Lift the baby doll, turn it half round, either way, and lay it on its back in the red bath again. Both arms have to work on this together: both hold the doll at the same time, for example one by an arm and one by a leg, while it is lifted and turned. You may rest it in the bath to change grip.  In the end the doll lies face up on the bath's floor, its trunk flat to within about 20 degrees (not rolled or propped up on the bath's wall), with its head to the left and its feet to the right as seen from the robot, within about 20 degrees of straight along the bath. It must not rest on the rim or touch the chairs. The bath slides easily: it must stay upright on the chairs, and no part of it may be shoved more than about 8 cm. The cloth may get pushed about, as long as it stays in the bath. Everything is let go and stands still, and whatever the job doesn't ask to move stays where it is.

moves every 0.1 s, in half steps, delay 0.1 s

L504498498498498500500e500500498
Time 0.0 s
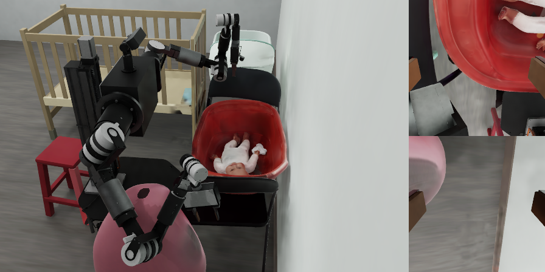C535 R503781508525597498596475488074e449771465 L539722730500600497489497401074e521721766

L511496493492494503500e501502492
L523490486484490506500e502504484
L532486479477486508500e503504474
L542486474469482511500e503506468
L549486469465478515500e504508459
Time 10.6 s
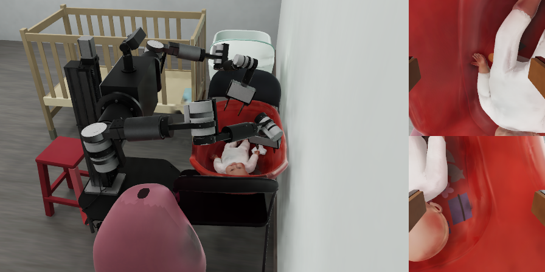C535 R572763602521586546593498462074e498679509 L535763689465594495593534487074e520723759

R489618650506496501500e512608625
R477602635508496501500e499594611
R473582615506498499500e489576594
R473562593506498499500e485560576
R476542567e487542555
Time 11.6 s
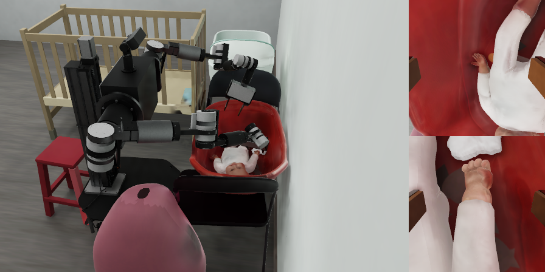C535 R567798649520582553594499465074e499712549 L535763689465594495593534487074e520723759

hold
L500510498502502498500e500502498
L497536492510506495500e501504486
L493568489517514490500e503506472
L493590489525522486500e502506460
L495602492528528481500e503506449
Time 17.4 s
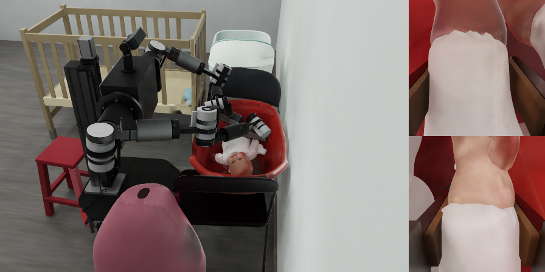C535 R568785652520582554594500465032e499707549 L540790690519586548581514443042e515741735

R504442500e503476490 L500444498e494508482
R504444500 L498450496
R502446500 L500448498
R502470500e500484496 L500470500e504488496
R502476500 L500478500e504490498
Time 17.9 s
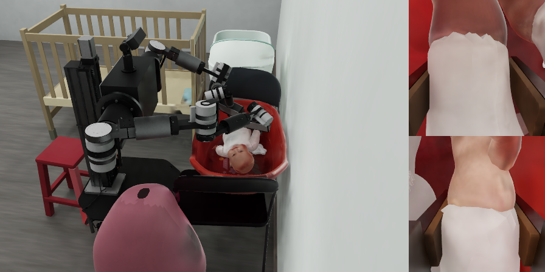C535 R568772652520582553594500465032e499700547 L540776690519586548581514444042e516739732

R500482500e500492498 L500484498e506482501
R502494500e500498498 L500496498e509478507
R500484500 L500484500
R500484500 L500484500
R502494500 L500496498
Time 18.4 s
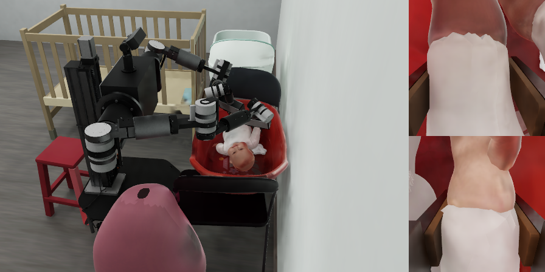C535 R568767652520582553594500465032e500698547 L540772690519586548581513443042e518734732

hold
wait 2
R502488496502508502490 L510490499500508502490
R503478492502514502490 L518480500500512502490
R505476485500522500490 L528476499500520500490e502496502
R504474480500526500490 L538474498500526500490e500498504
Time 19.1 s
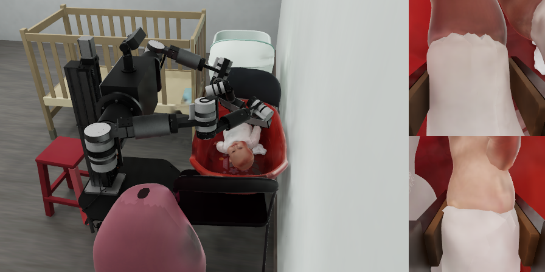C535 R568765651522582553592501460032e500696545 L542769690521586547579514440042e519732733

R503470474500530502490 L542474494500528502490
R503466470500532500490 L547468491500532502490
R499464470498532502490 L549466489500534500490e505482508
R497464468496532504490e491454495 L549466485502534498490e502494502
R495466470494532505490e490460499 L544470482502532498490
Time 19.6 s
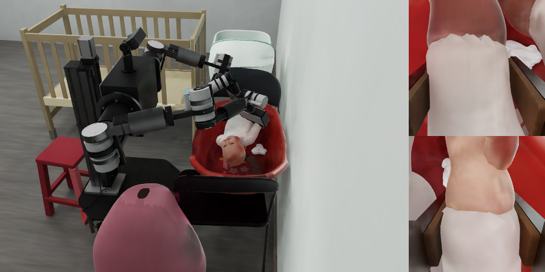C535 R569757643535583544577501436032e499681540 L554761688533586539558514420041e520727735

R495466472496530504490 L544470482502532498490
R496474478498524502490 L535476485502526498490e500502498
R495482486498518502490 L523484488502518500490e495520488
R495486486498514502490 L517492484500516500490
R497486486498514502490 L519488486502518500490
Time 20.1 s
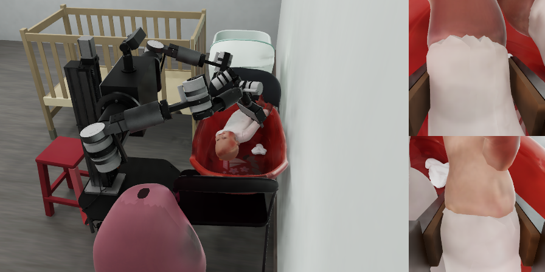C535 R567750636542586530558501418032e496671541 L565754683544585529536513407041e521725736

R497490492498510502490 L513492493502512500490e495520486
R497490492498510502490 L511492491500510500490e492530483
R495488488498514504490e500498500 L515492485500514500490
R495486488500516502490e500500498 L519488484502516500490
R495486488500516502490 L519488484502518500490e497506494
